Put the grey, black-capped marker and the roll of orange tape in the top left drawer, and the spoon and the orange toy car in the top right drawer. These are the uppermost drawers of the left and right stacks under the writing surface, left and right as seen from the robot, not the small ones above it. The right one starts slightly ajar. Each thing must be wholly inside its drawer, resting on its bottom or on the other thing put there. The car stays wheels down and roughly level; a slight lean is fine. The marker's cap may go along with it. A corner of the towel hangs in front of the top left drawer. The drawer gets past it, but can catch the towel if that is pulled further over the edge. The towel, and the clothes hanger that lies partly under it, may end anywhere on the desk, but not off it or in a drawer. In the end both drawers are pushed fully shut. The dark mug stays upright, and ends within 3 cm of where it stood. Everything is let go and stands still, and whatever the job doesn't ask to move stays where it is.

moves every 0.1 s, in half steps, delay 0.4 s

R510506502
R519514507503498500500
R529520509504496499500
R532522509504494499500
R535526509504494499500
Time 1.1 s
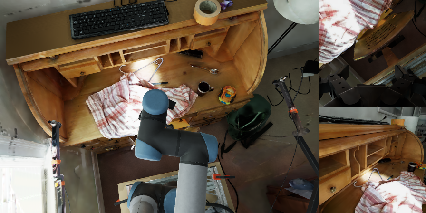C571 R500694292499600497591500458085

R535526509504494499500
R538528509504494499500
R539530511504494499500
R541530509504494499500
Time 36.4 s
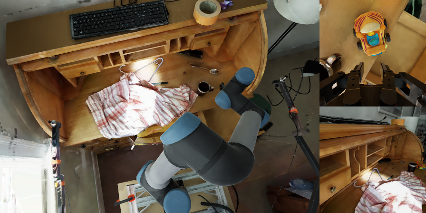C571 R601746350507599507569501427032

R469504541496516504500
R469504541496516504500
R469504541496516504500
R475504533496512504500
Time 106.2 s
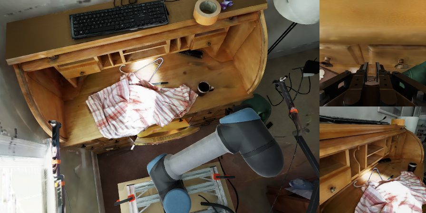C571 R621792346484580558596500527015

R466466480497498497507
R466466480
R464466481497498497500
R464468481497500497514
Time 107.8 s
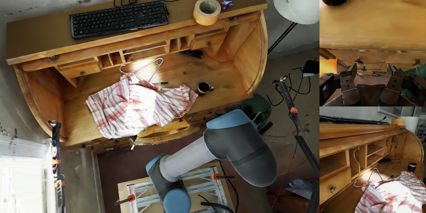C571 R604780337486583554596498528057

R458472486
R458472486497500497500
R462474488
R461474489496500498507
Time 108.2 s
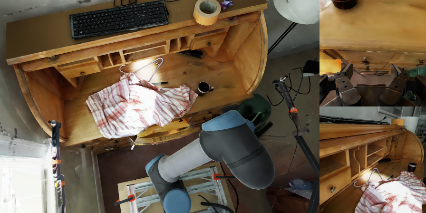C571 R600777336486584553596498528071

R461474489496500498507
R458474489496500498507
R457474490496500498507
R455476489
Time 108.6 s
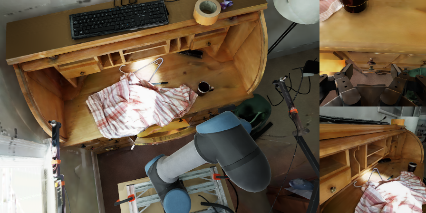C571 R594774334487584552596497529071

R455476489
R455476489
R458478489499500499500
R458478492497500497507
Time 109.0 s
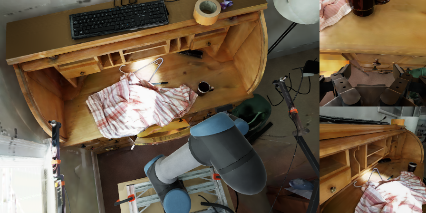C571 R589771333487585551596497529078

R458478492497500497507
R456478493496500498507
R456478493496500498507
R454478493
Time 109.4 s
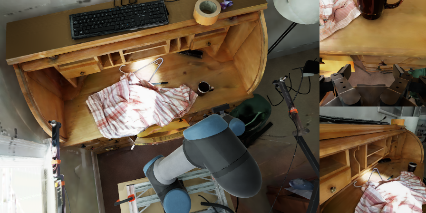C571 R584769332487586550596497529078

R454478493
R454478493
R456480493
R455480495497500500500
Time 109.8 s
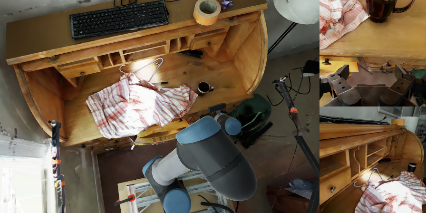C571 R579767331488586549596497529084

R455482495
R453482496
R453482496
R452482497496500498500
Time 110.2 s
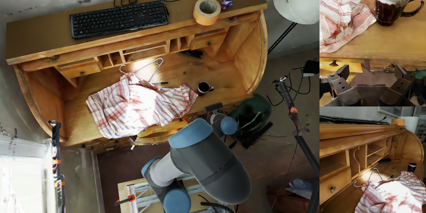C571 R574765331488587548596497529084

R452482497
R452482497
R453484496
R453484496
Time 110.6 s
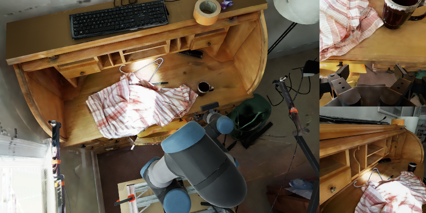C571 R568762331488587547596497529084

R453484496497502500500
R452484497
R452482497
R452482497
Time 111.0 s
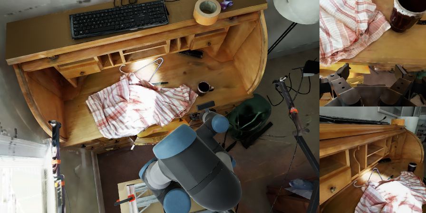C571 R562761331488588546596497529084

R452484497497500500500
R452484497
R452484497
R452484497497500500500
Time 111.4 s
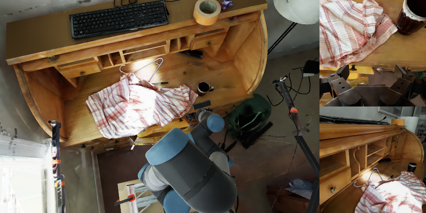C571 R557759331489588546596497529084

R452484497
R452484497496502498500
R452484497
R452484497
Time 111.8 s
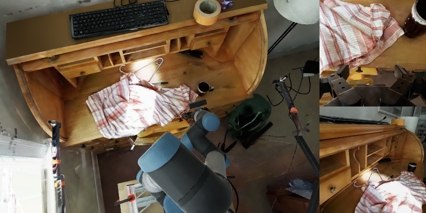C571 R552757331489589545596498529084

R452484497
R452484497497500500500
R452484497
R452484497
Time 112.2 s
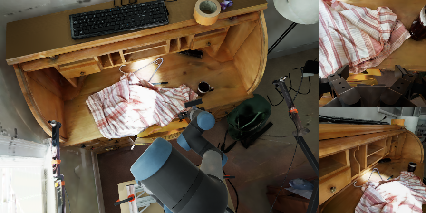C571 R545755331489589544596498529084

R452486497497500500500
R452486497
R452486497497500500500
R452484497
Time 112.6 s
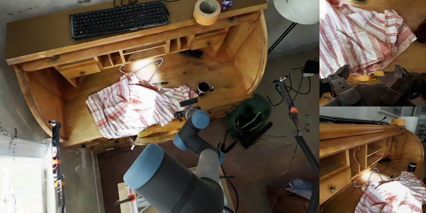C571 R540753331489590543596498529084

R452484497497502500500
R452484497
R453484499497502500500
R455484497
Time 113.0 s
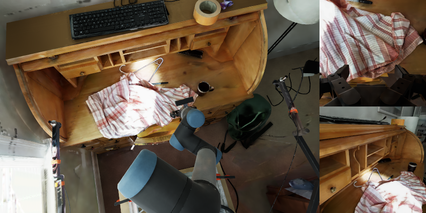C571 R534752331489590542596498529084

R455484497
R453484496
R453484496
R453484496497500500500
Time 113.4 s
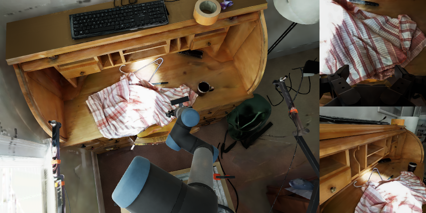C571 R528750331489591541596499528084

R453486496
R453486496
R456486496
R455486495
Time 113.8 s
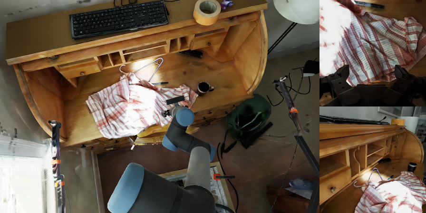C571 R522749331489591541596499528084

R455486495
R454488493500502500500
R454488493
R454488493
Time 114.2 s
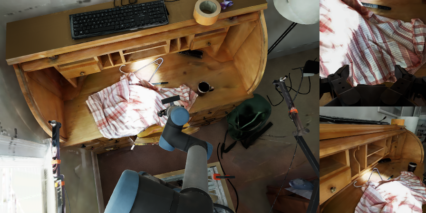C571 R517748330489591539596499528084

R454488493
R454488493
R458488492501502499500
R458488492
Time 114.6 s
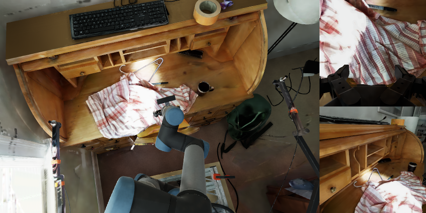C571 R511746330489591539596500528084

R458490492
R457490490503502500500
R455490489
R454492487503504500500
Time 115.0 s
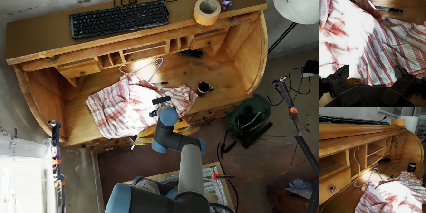C571 R505746329489591539596500527084

R453492486
R453492486
R458494486
R458494486503502500500
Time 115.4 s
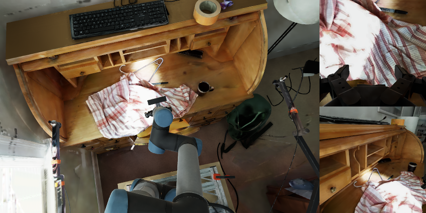C571 R500745328489591540596500527084

R460496485
R457496485506502500500
R456496483
R454496482
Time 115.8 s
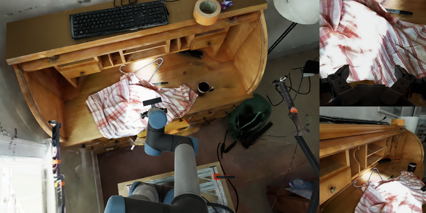C571 R495744327490591540597500526084

R454498482503502500500
R456500480503502500500
R459500481
R459502481503504500500
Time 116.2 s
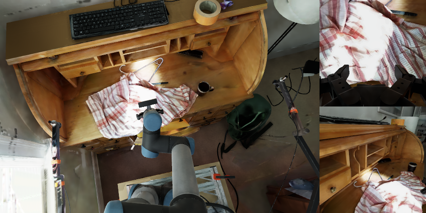C571 R490744325490590542597499525084

R459502481
R457504479504504502500
R457504479
R456504478504502502500
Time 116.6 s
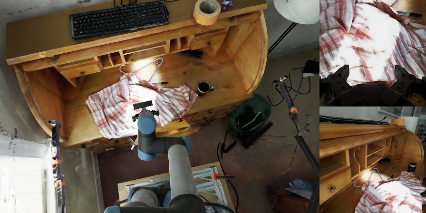C571 R483743323490590543597499524084

R457504476506502500500
R457504476
R459504478504504499500
R459504478
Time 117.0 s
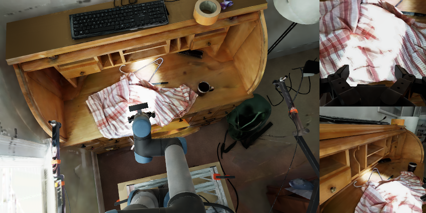C571 R478743321490589545597499523084

R459504478504504502500
R459506478
R457504476506504500500
R457506476506502500500
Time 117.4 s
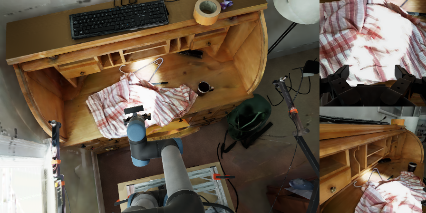C571 R473743319490588547597499522084

R459506475506502500500
R459506475
R459506475506504500500
R459506475
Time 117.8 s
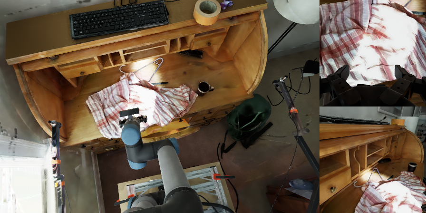C571 R467744316490587549598499521084

R457506476506504500500
R457504476506504500500
R459504478506504500500
R459504478506504500500
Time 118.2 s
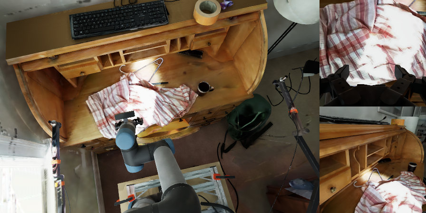C571 R463744314490586550598499520084

R457504479
R457504479504502502500
R457502479504502502500
R457504479506502500500
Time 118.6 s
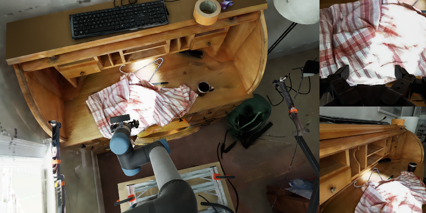C571 R457745311491585553598499519084

R457504479506502500500
R459504478506504500500
R459506478506504500500
R459506478504504502500
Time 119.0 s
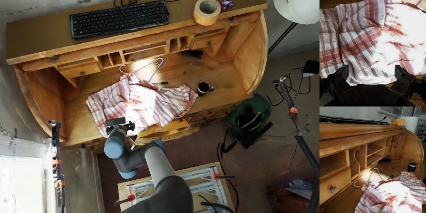C571 R451746308491584554598499518084

R459506478504502502500
R457506479504502502500
R461504481504502502500
R463508479
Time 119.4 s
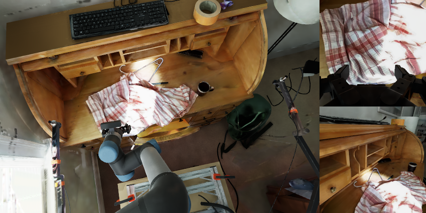C571 R446746306492582556599499517084

R464510478504502502500
R464514478
R463516477504502502500
R463516477
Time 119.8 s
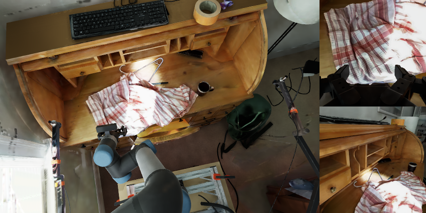C571 R441747303491581557599499516084

R463516477504502502500
R462516475
R470514481
R471516480503500503500
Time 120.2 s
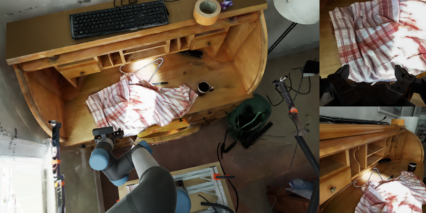C571 R437748301491581558599500515084

R474518480
R474522477
R473524476
R472526474501500504500
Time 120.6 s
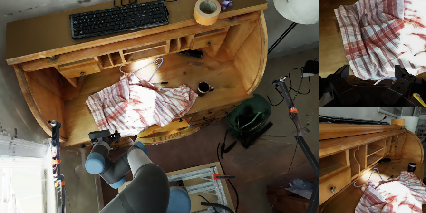C571 R432751297491580560599500515084

R472528474
R470528476
R477522480
R480524480
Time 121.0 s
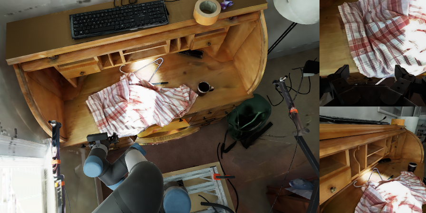C571 R429753295490579560599501515084

R481526479500500503500
R480530478
R480532478498498504500
R480534475
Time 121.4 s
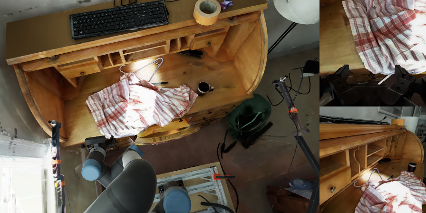C571 R425757292489579560599503515084

R480534475
R480536475498498504500
R483532478
R481532479
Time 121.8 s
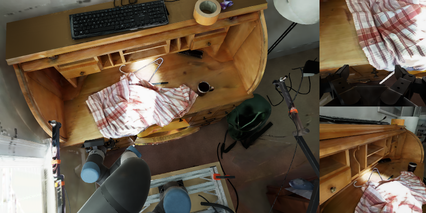C571 R423760289488579560599504515084

R481532479498498504500
R480534478
R480536478
R477536477497498503500
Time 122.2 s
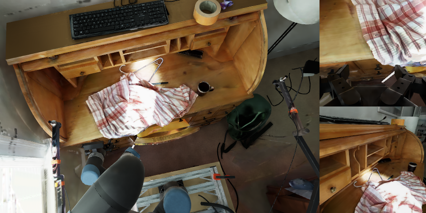C571 R420764286486579559599505516084

R477538477
R477538477
R481532479497498503500
R478530482
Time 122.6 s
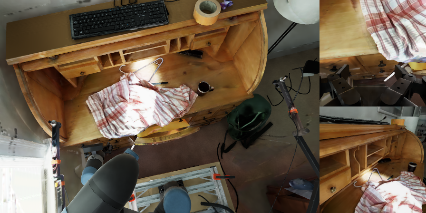C571 R418768283484579559598507517084

R475528484
R471528483
R468530483
R467530484
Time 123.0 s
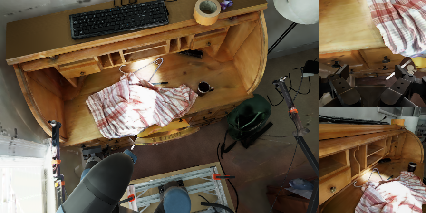C571 R415773281483580558598508518084

R467530484497500500500
R467530484
R465526485
R462524488497502497500
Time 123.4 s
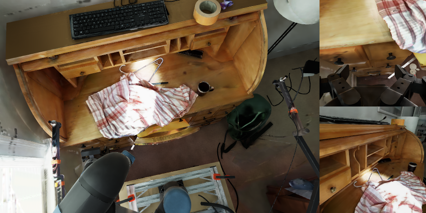C571 R412776279482580557598509518084

R461522489
R459520491
R458520492500502494500
R458520492
